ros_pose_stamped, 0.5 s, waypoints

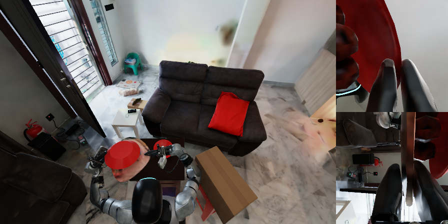R 251 40 1106, -5 99 -9, 2 10 100, 11. L 239 234 1174, 7 -74 67, 12 67 73, 7. Camera -117 -65 1808, 70 -4 -71, -8 -100 -2
right_pose: {position: {x: 0.2506, y: 0.0399, z: 1.1057}, orientation: {x: 0.009, y: -0.740, z: -0.672, w: 0.025}}
right_gripper: {position: 0.0113}
left_pose: {position: {x: 0.2394, y: 0.2345, z: 1.1738}, orientation: {x: 0.402, y: 0.055, z: -0.042, w: 0.913}}
left_gripper: {position: 0.0066}

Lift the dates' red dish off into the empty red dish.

right_pose: {position: {x: 0.2484, y: 0.0278, z: 1.1047}, orientation: {x: 0.019, y: -0.727, z: -0.686, w: 0.024}}
right_gripper: {position: 0.0000}
left_pose: {position: {x: 0.2381, y: 0.2438, z: 1.1900}, orientation: {x: 0.396, y: 0.059, z: -0.035, w: 0.916}}
left_gripper: {position: 0.0000}
